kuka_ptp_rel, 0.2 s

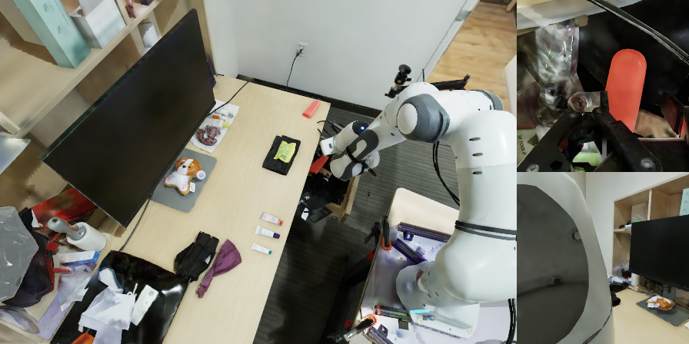R joints -56 62 5 -110 -17 188 -122, 418 -440 -153, 24 -15 -96, -97 4 -25, 54. Camera 365 322 921, 24 -45 -86, -88 -47 0

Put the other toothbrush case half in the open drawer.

PTP_REL {A1 2.27, A2 -7.52, A3 -1.84, A4 -6.66, A5 0.24, A6 -0.35, A7 1.50}
GRIP(54.2)
